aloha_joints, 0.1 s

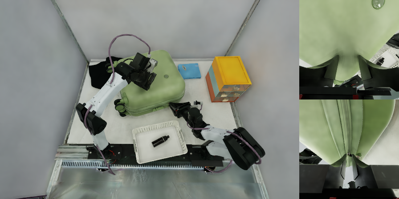R joints 32 69 9 46 6 91, 276 -106 123, 87 44 -24, -21 -10 -97, 14. L joints -37 103 113 -66 -3 -1, 337 58 256, 47 -30 -83, -58 -82 -3, 58. Camera -161 2 956, 49 3 -87, 1 -100 -3
[-0.652, 1.798, 1.975, -1.154, -0.051, -0.011, 0.68, 0.551, 1.205, 0.159, 0.809, 0.097, 1.587, 0.17]

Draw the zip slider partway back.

[-0.649, 1.843, 1.954, -1.198, -0.036, -0.033, 0.68, 0.783, 1.251, 0.212, 0.753, 0.319, 1.657, 0.00]
